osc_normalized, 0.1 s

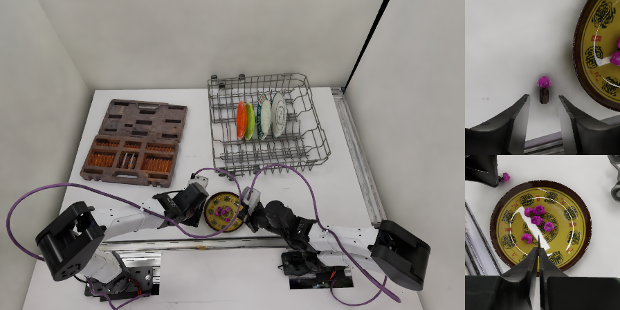R 165 -81 65, 54 74 -40, 81 -59 0, 2. L 186 81 30, 43 -18 -88, -40 -92 -1, 35. Camera -166 -9 984, 52 -7 -85, -10 -99 2

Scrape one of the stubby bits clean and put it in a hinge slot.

[0.000, 0.000, 0.000, 0.000, 0.000, 0.000, 1.00, 0.001, 0.003, -0.014, 0.000, 0.000, 0.000, 0.15]
